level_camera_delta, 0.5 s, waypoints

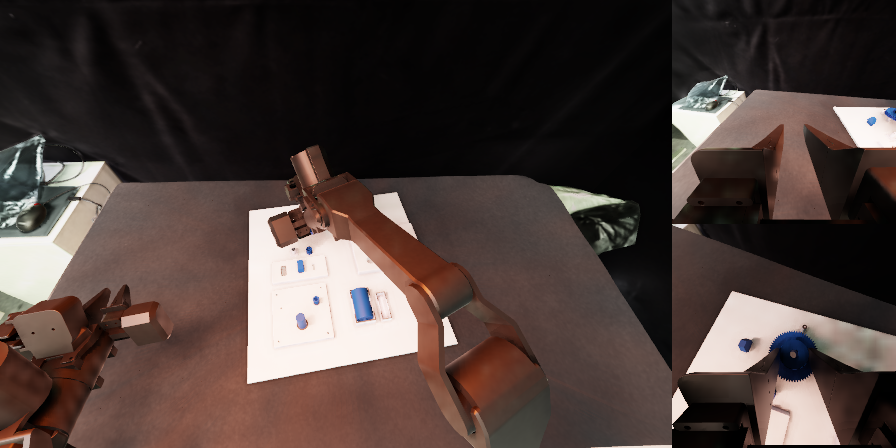R -53 496 375, -27 81 52, 89 0 46, 29. L -341 418 168, -20 31 93, 98 0 21, 23. Camera 556, 1 81 59, 100 -1 0

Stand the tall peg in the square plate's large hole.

R497501504500500500493 L500500500500500500500
